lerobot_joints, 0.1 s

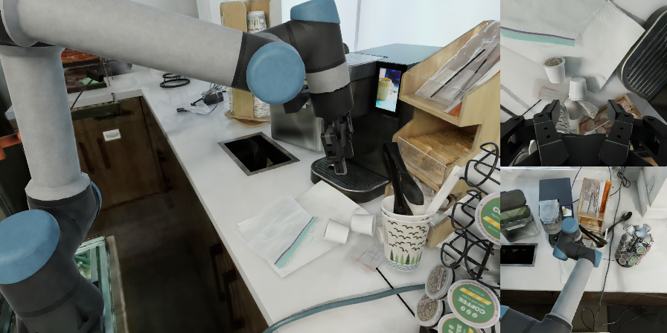R joints -201 -79 99 -122 -94 -149, 603 -104 173, 18 -14 -97, 78 62 6, 57. Camera 208 -551 488, 34 81 -48, 90 -42 -8
{"j1.pos": -201.0, "j2.pos": -79.4, "j3.pos": 98.8, "j4.pos": -122.1, "j5.pos": -93.7, "j6.pos": -149.4, "grip.pos": 68}

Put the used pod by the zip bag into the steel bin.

{"j1.pos": -202.5, "j2.pos": -78.6, "j3.pos": 109.1, "j4.pos": -136.0, "j5.pos": -95.7, "j6.pos": -154.5, "grip.pos": 67}
